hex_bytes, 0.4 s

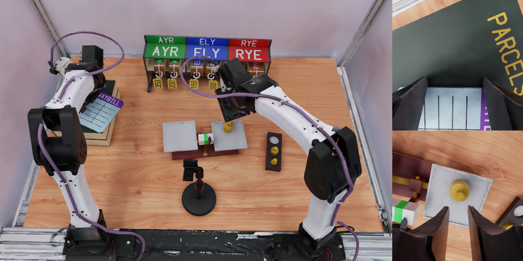R 106 814 528, -16 88 45, 94 -1 35, 25. L -382 851 617, -61 74 30, 45 1 90, 69. Camera 965, 0 86 50, 100 0 0

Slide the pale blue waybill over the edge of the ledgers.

76D8089B580B8117DFB639208E77FD71E8B77263C6
